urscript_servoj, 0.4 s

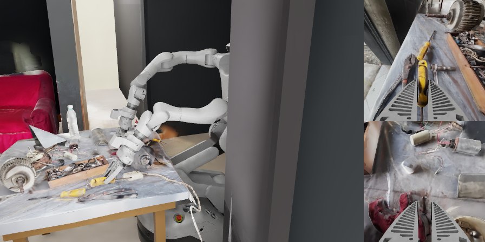R joints 8 -21 -115 -67 141 -30 -41, 440 -69 24, 44 5 -90, 10 -99 0, 32. L joints 34 36 33 -64 -69 54 28, 534 362 51, 66 9 -74, 14 -99 0, 24. Base. Camera 603 1684 800, -29 -89 -34, -95 31 0
servoj([0.1377, -0.3670, -2.0024, -1.1752, 2.4674, -0.5276, -0.7193]) # right
rq_move(187) # right
servoj([0.5981, 0.6235, 0.5807, -1.1089, -1.1958, 0.9473, 0.4836]) # left
rq_move(204) # left
set_base([0.000, 0.000, 0.0000])

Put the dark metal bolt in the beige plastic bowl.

servoj([0.1298, -0.3452, -2.0138, -1.1246, 2.4324, -0.5571, -0.6628]) # right
rq_move(205) # right
servoj([0.6061, 0.6223, 0.5870, -1.1045, -1.1882, 0.9323, 0.4740]) # left
rq_move(255) # left
